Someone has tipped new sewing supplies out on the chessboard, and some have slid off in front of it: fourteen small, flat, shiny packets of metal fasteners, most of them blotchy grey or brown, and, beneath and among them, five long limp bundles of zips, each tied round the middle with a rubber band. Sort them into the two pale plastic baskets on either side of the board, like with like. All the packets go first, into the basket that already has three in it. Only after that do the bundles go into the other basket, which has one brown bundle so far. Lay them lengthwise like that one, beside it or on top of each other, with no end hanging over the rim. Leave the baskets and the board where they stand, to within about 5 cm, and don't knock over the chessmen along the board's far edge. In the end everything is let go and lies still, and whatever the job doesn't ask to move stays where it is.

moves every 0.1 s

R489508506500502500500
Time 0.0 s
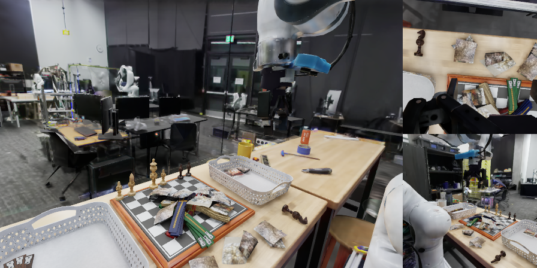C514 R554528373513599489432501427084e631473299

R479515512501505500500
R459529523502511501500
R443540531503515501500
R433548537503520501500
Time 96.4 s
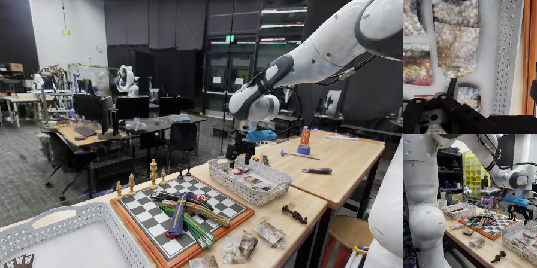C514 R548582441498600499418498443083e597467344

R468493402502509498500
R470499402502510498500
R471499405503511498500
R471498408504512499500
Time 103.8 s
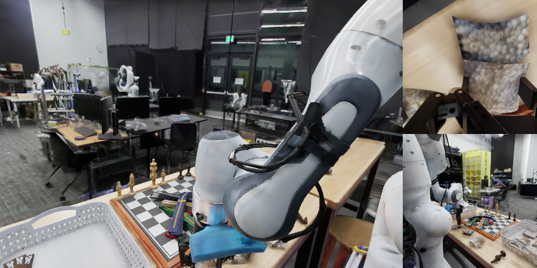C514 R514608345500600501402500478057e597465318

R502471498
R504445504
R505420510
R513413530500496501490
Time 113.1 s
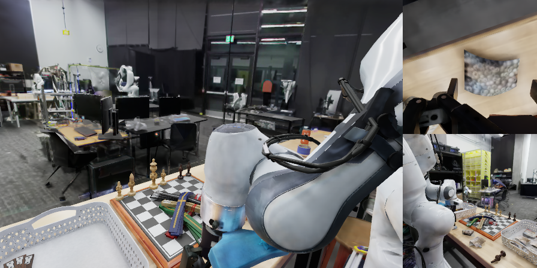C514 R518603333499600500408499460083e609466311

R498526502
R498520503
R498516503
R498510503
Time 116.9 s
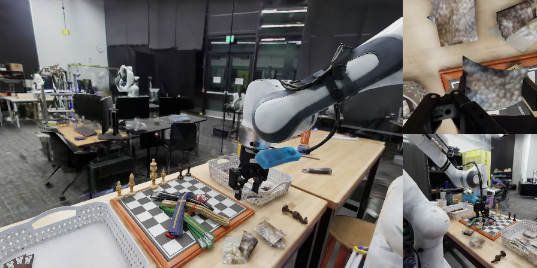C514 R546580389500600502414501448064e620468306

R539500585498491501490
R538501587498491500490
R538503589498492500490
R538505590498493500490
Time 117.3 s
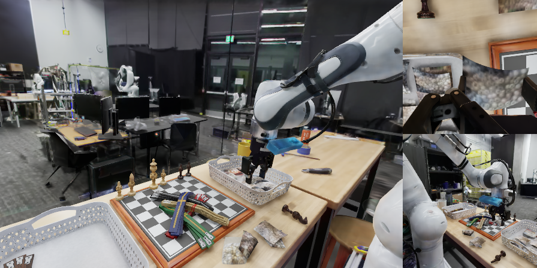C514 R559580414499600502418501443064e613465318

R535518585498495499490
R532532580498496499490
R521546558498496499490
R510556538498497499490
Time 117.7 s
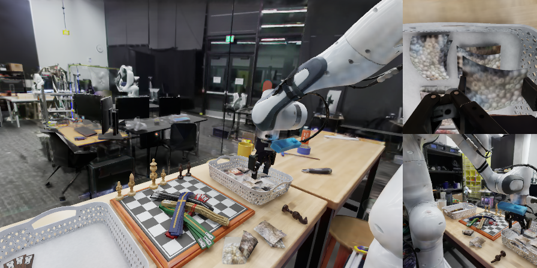C514 R570588435501600502419501442064e605465335

R500550520498497500490
R496539511
R495521507499498502518
R494506506500498502518
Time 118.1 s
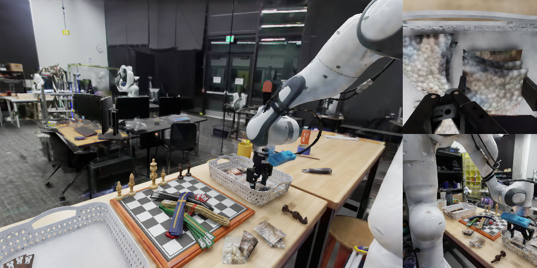C514 R571601438502600500419502441064e598467346

R494498505500498503518
R494495503501499503517
R495496502500499503510
R495496501
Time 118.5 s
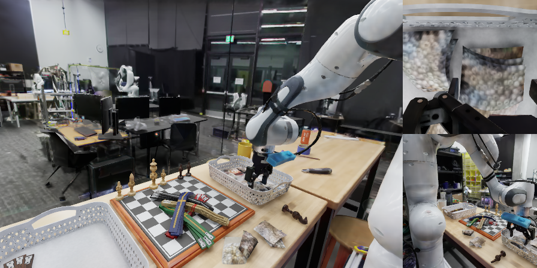C514 R570601438501600500419501441082e598467347

R496496501
R498497500
R499498499
R499499498
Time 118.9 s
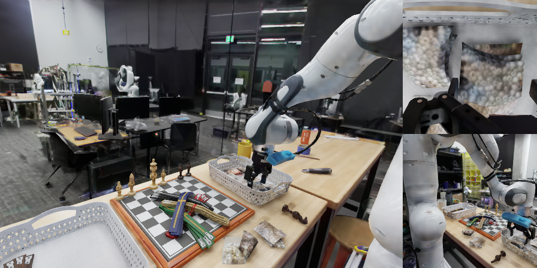C514 R569601439500600500420500440082e598467347

R500499498
hold
hold
hold
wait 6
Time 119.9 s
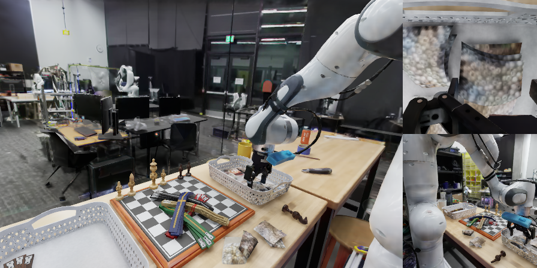C514 R569601439500600500420500440082e598467347

hold
hold
hold
hold
R500486500
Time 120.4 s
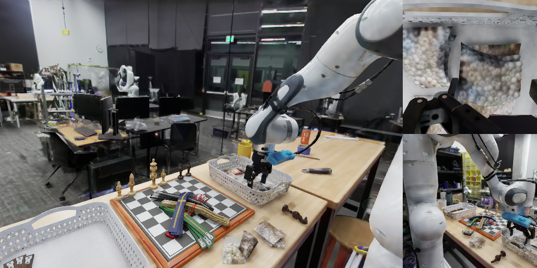C514 R569600439500600500420500440082e599467346

R500472500
R495452487501506499474
R490438474501512499474
R482446451502523498477
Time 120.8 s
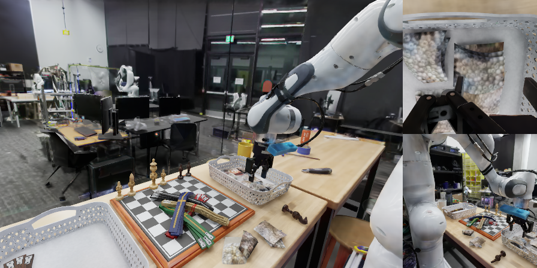C514 R567589435499600498416498446066e603465338

R474459432502532497487
R472480417502540497495
R472493410502545496500
R475500410503548496500
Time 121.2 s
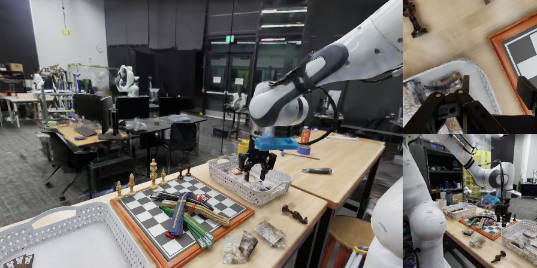C514 R557581412501600497402500481057e611465319

R475501411503549496500
R475501412503549497500
R474501414503548497500
R477504420503543498500
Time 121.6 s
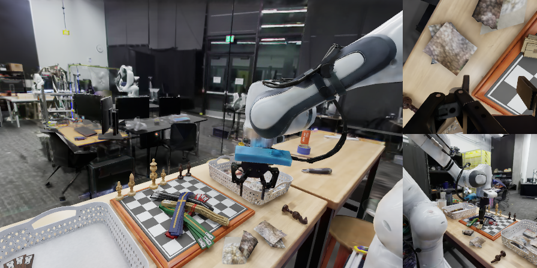C514 R548581384503600496404504528057e618469303

R479508427503537498500
R485513444503527498500
R490517459503518498500
R495514478503511499500
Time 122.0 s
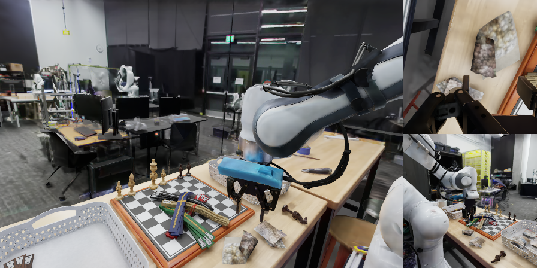C514 R543584366504600497414505551057e623473294

R498509491502507499500
R498505500502505500500
R497503503502504501500
R496503503502503501500
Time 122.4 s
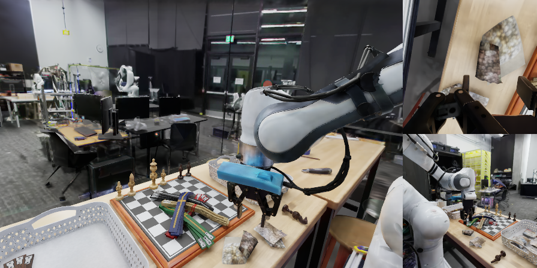C514 R543585364504600497415505553057e624473293

R497503503502503501500
R497503503502502500500
R498503502
R498502502
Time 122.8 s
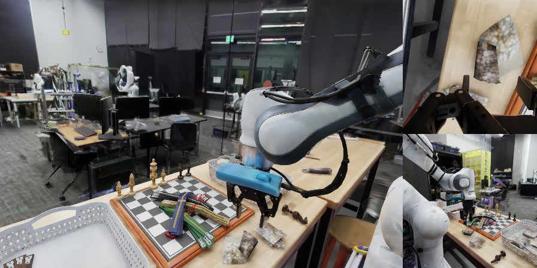C514 R542586365504600498417504555057e623473293

R499501502
R500501502
hold
hold
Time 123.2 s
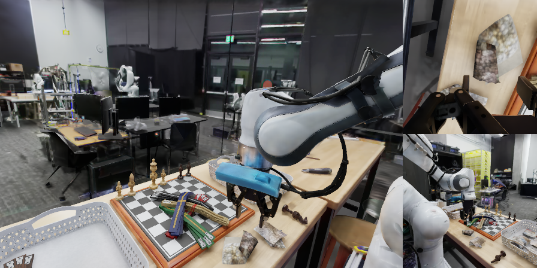C514 R542586365504600499417504555057e623473293

hold
hold
hold
hold
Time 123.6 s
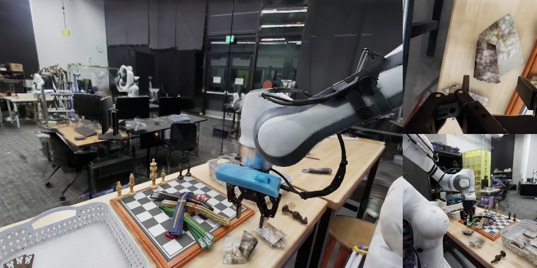C514 R542587365504600498417504556057e623473293

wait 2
R499498500
R501512501501495502500
R503525501501490504500
R504537500501490504500
R505544497500492503500
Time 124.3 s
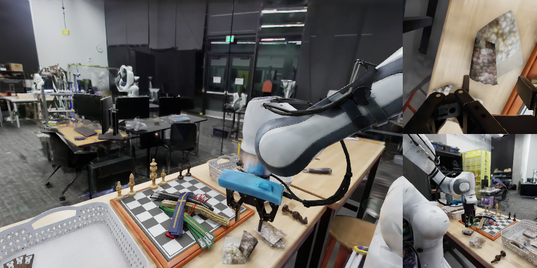C514 R543592367501600501413500550057e621472296

R503541494499495502500
R501536493498497501500
R500528493
R499522493
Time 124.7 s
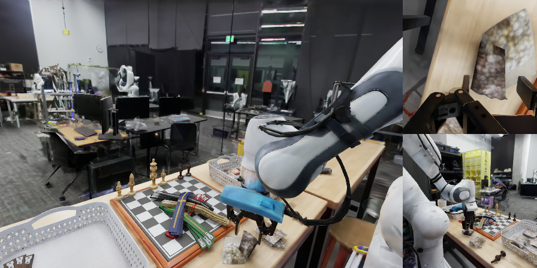C514 R543602367500600500412500548057e615469302

R499514493
R499508494
R500504494
R500502495
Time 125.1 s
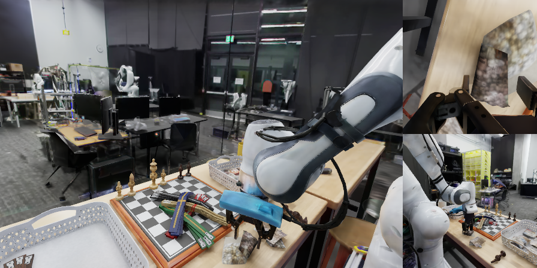C514 R543604367500600499412501548057e613467305

R500501495500499501460
R500501495500499501460
R500501495500499501460
R501501496500499500460
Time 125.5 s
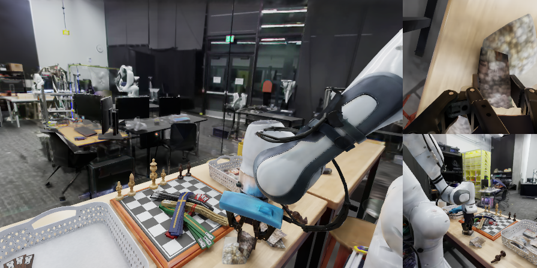C514 R543605366500600499412500547034e613467305

R502501498500500500463
R503501499500500500469
R503501499500500500469
R503500499500500500469
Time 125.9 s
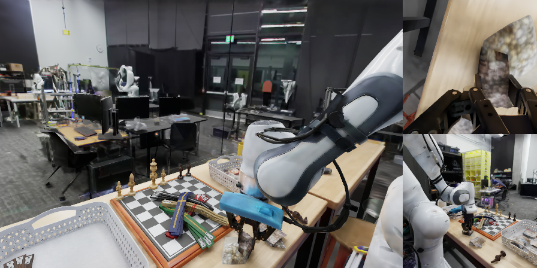C514 R542605365500600499411500546031e613467305

R503500499
R503500499
R502500500
hold
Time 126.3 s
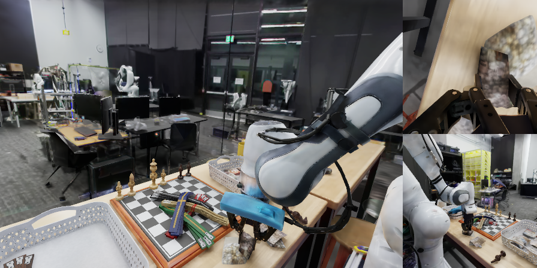C514 R543605365499600500411500546031e614468304

hold
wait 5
R500484500
R500468500
R501442511500497500490
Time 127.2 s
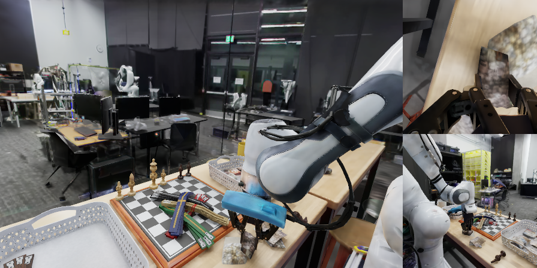C514 R544602365500600498411501546031e616469302

R500419524502494501490
R504423552503487501490
R510436575503481500490
R515461592502476499490
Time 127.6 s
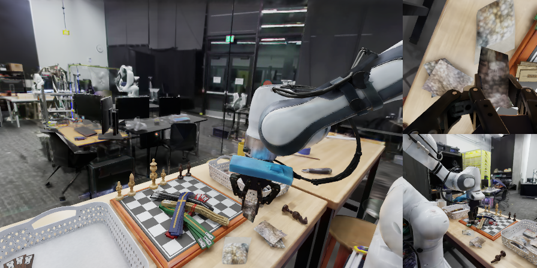C514 R545582378497600501406497533031e623472297

R515482601500473497490
R513495605498470496490
R509502610498467496490
R507505615499466496490
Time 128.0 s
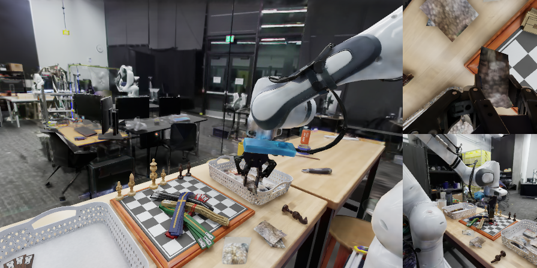C514 R551578404497600500400497502031e614467311

R507506617500465496490
R507505618501466496490
R507504619501466496490
R508504619501468497490
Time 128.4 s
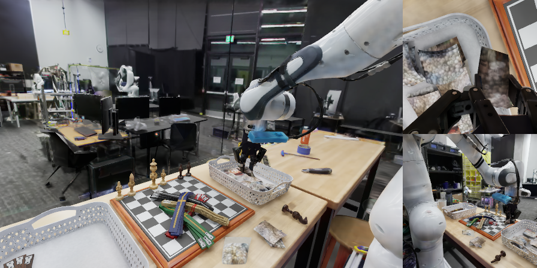C514 R554578434497600500406498467031e603465334

R509504618501470497490
R509505616500475497490
R507505614499479497490
R505519607498486498490
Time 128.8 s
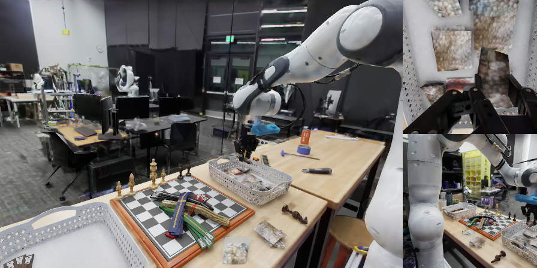C514 R559579464499600502417500444031e593471355

R504533600498492498490
R501549575498497499490
R498558553
R495552533
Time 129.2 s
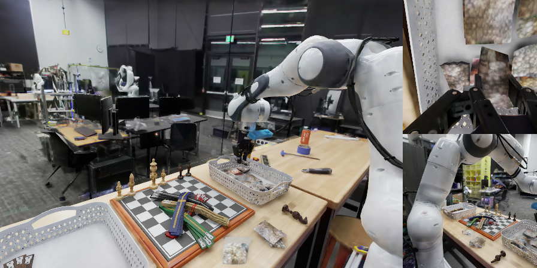C514 R561592482501600500420500440031e587482373

R493540523
R493521518501500501518
R493508515502500501518
R493500514502500502518
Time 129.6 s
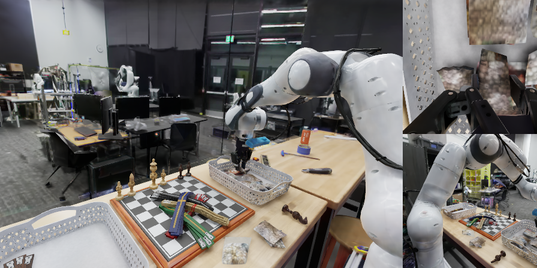C514 R561600484502600498420500440041e585486378

R493498513502500502511
R494499512
R494501511
R495502510
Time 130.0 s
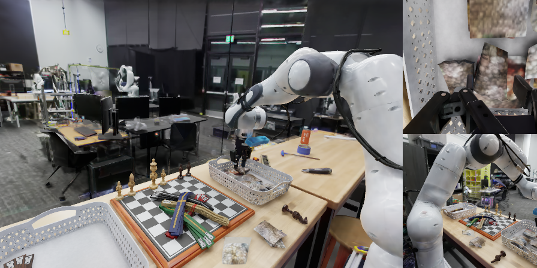C514 R560599486501600500420500440049e585487378

R497503508
R499503505
R499502503
hold
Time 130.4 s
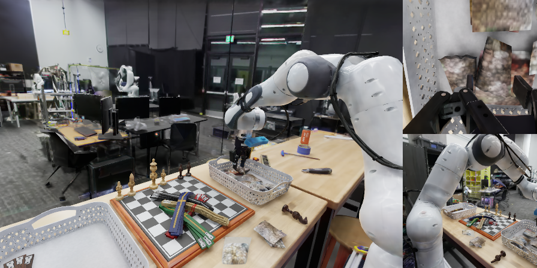C514 R559600487500600500420500440049e585488380

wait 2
R500499498
R501499498
R501499498
R501499498
R501499498
R501499498
R501499498
R501499498
R501499498
R501499498
R501499498
R501499498
R501499498
R501499498
R501499498
R501499498
R501500498
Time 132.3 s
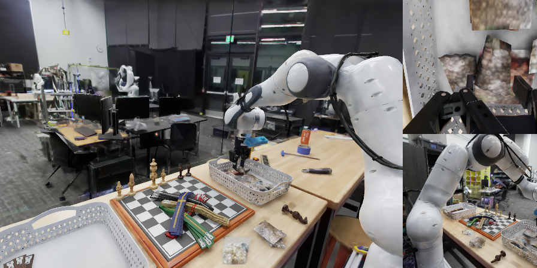C514 R559600487500600500420500440049e585488380

hold
hold
hold
hold
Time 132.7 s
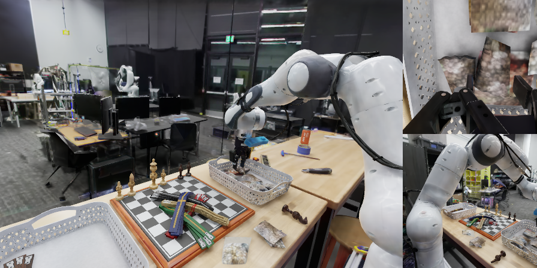C514 R559600487500600500420500440049e585488379

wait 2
R500484500
R500468500
R496451481500501500535
R492439460499503499535
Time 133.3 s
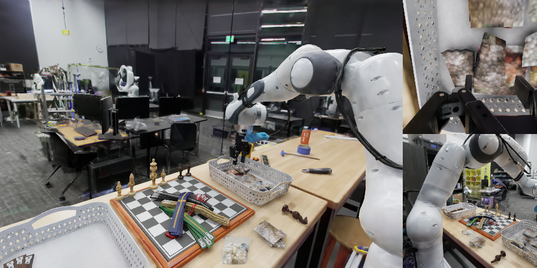C514 R558592486498600501420499440056e586484375

R487450432498508498532
R485466410498513498524
R484484396498517497516
R486495392499519497508
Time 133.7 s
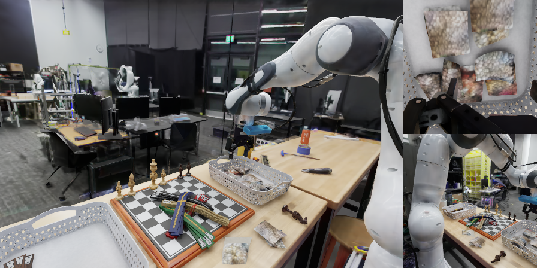C514 R552581464499600499413498450084e590473359

R487499394501522498500
R487499396502524498500
R486498398502525498500
R486496400503525499500
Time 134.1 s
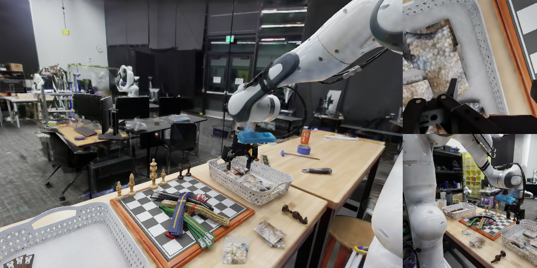C514 R547582433500600497404499472084e599466339

R485495402503526499500
R486494404503526499500
R486493406504526499500
R485493407504525499500
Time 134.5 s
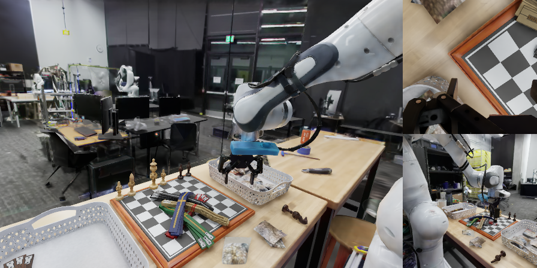C514 R541583403501600497400501496084e608465321

R483494406503525500500
R483496406503524500500
R485503412502521500500
R487509417501518499500
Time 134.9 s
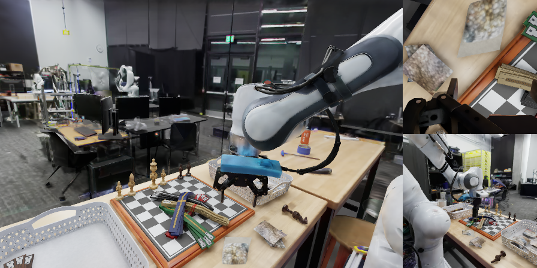C514 R536584375501600499402501517084e618468306

R491516438501513499500
R492520456501509500500
R493513478501506500500
R492506490500504501500
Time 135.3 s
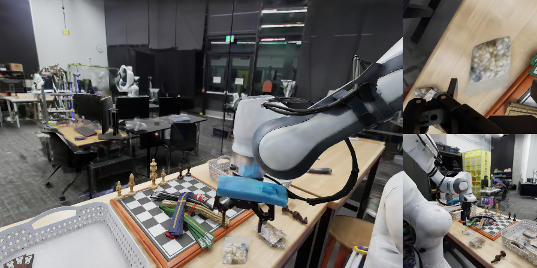C514 R536591361502600500403502525084e623470301

R491499497
R489496498
R490496498
R490496498
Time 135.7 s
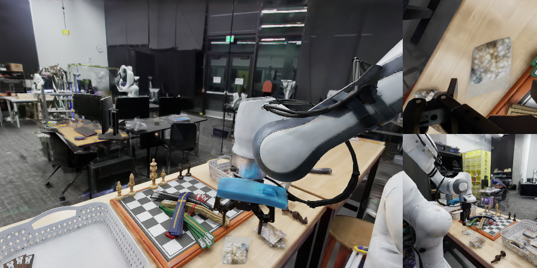C514 R536591361501600500404501527084e623470301

R490496498
R491496498
R493497499
R496499499
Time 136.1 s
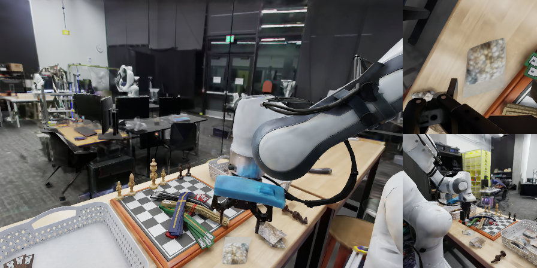C514 R534590361500600501404500527084e623470301

hold
hold
hold
hold
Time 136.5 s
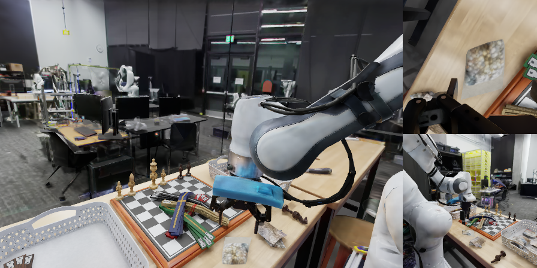C514 R534590361500600500404500527084e622470302

hold
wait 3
R502511501
R504523502
R504534502
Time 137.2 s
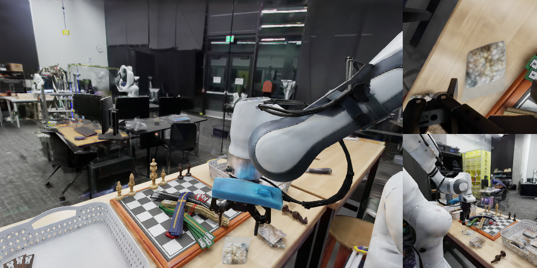C514 R534592360501600499404501527084e620469304

R503543503
R503543503
R503541503
R503535503
